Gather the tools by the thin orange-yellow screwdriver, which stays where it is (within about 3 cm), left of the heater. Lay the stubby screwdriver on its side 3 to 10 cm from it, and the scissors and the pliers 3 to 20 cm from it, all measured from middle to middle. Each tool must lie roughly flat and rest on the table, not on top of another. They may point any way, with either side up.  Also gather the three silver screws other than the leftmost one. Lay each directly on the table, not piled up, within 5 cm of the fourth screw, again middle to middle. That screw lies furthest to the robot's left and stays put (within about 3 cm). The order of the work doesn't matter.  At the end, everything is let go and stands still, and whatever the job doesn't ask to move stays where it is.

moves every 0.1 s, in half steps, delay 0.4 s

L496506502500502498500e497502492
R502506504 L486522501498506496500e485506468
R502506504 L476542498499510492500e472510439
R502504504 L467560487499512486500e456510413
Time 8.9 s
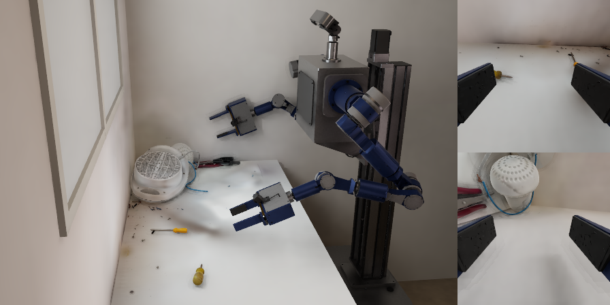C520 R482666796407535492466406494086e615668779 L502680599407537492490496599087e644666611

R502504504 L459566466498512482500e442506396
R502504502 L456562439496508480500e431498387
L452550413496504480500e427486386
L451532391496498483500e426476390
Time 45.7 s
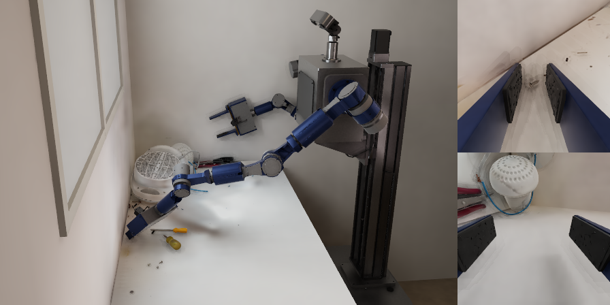C520 R482666796407535492466406494086e615668779 L416709629440569540555500583025e532636605

L500500500500500500493
L500500500500500500495
L500500500500500500495
L500500500500500500495
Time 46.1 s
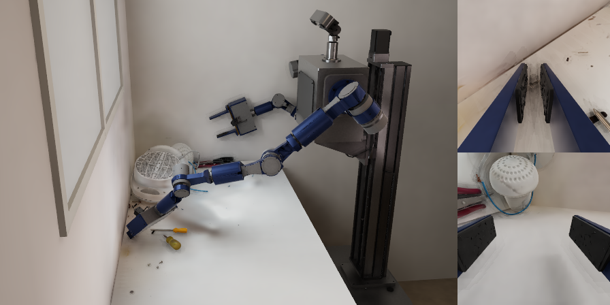C520 R482666796407535492466406494086e615668779 L415709629440569540555500583012e531635605

L502486500500500500504
L504472500
L513468487
L518466476
L514484481
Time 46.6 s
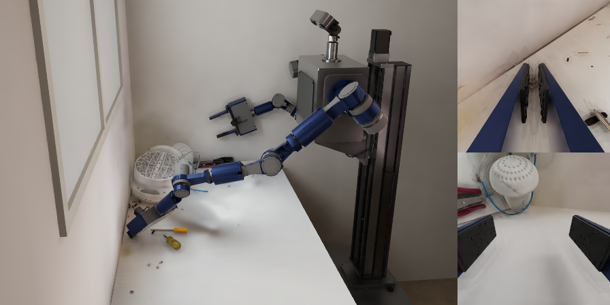C520 R482666796407535492466406494086e615668779 L415708629440569540555500583009e532636604

L505498494
hold
hold
hold
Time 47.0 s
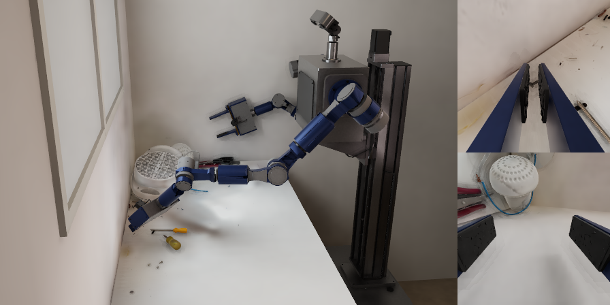C520 R482666796407535492466406494086e615668779 L418701627440569541556500583009e536642602

L504504484e503502490
L514508443500496500500e518514462
L533512395502492502500e541528428
L554516365502490502500e562534402
L572514358500494500500e577526387
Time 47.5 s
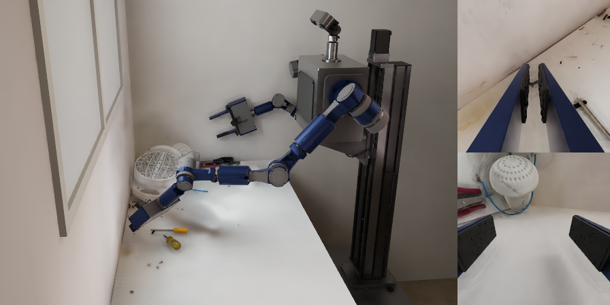C520 R482666796407535492466406494086e615668779 L418701626440569541555500583009e538643600

L587506370e586512384
L595500395498504500500e589500390
L592500427496508498500e581490408
L577500455496508496500e563484430
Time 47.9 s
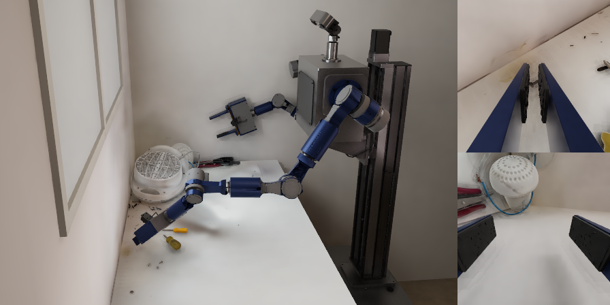C520 R482666796407535492466406494086e615668779 L426703604437567538551499586009e546647586

L551500477498506496500e538486458
L521500490e516494483
L504500498
hold
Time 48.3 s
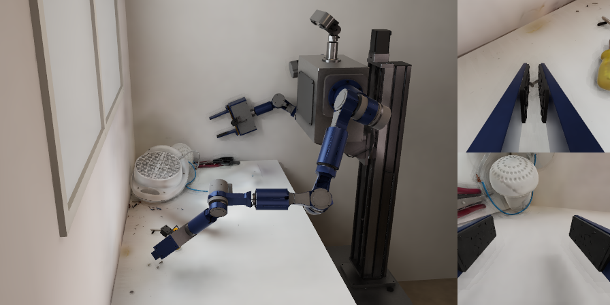C520 R482666796407535492466406494086e615668779 L444703585438568539554500584009e562648566

hold
hold
L500506500
L500514500
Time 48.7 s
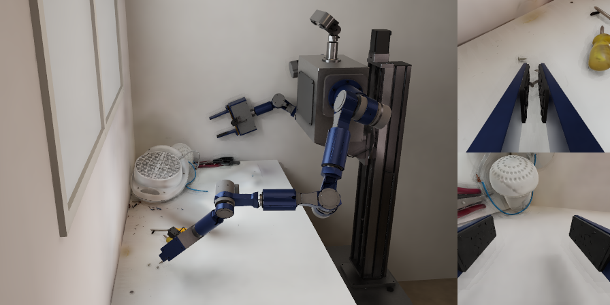C520 R482666796407535492466406494086e615668779 L449703583440569540555499583009e566646561

L500516500
L500516500
L500508502
L500508502
L500512500
L500510500
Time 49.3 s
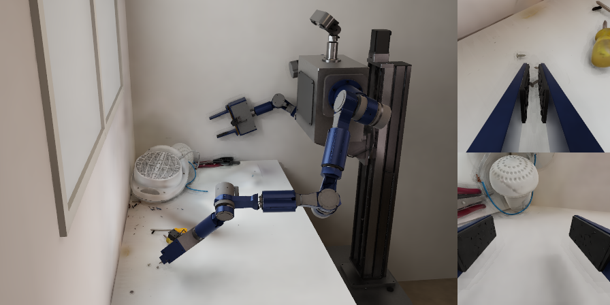C520 R482666796407535492466406494086e615668779 L449705583440570540556499583009e566647562

L500508500
L500508500
L500504500500500500518
L500500500500500500518
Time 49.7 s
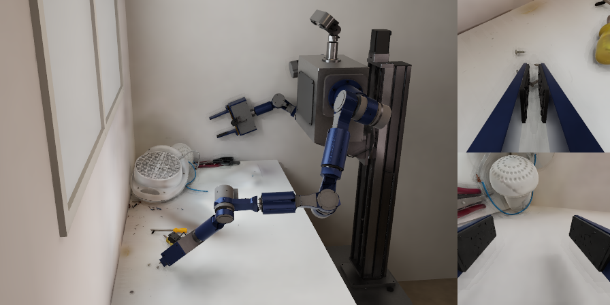C520 R482666796407535492466406494086e615668779 L449707583440569540556499583009e566647562

L500500500500500500508
hold
hold
hold
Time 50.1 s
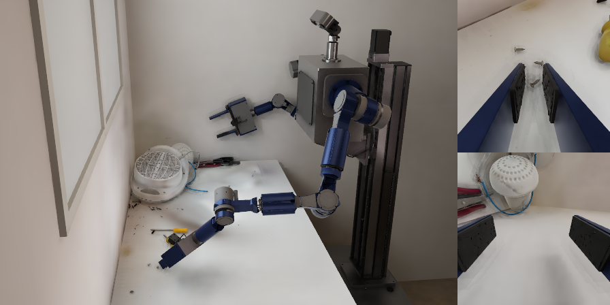C520 R482666796407535492466406494086e615668779 L449708583441570540556499583026e566648563

L500482500
L500462500
L500474500
L500494498
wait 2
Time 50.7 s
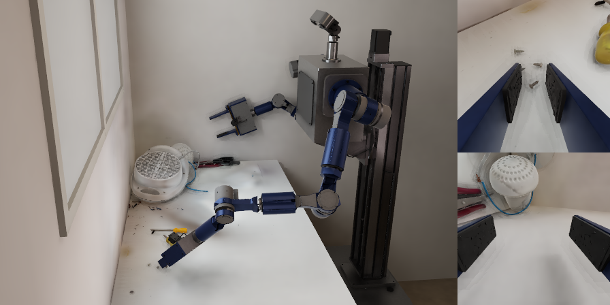C520 R482666796407535492466406494086e615668779 L449706583441569541556499583026e566647562

hold
L511468473
L522438444
L525426432
L525426432
L525426432
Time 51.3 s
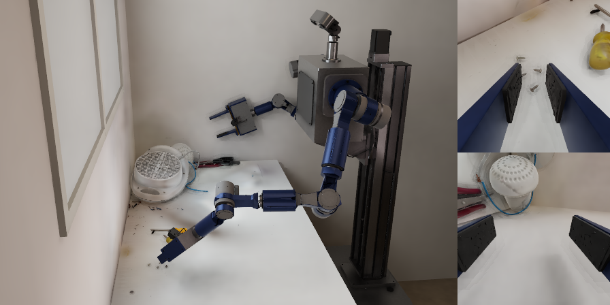C520 R482666796407535492466406494086e615668779 L450703582441570541556499583026e567646560

L525426432
L514458461
L503488488
hold
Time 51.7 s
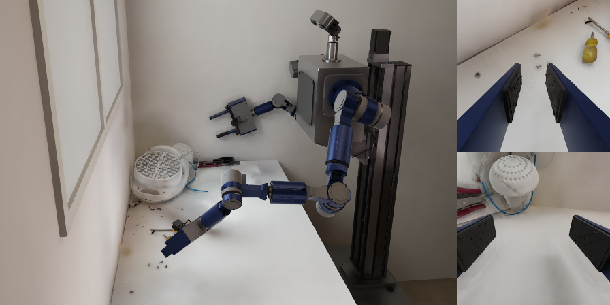C520 R482666796407535492466406494086e615668779 L455688569441570540556499583026e570639553

hold
hold
R498498496e500500500
R496490483497496506500e502498498
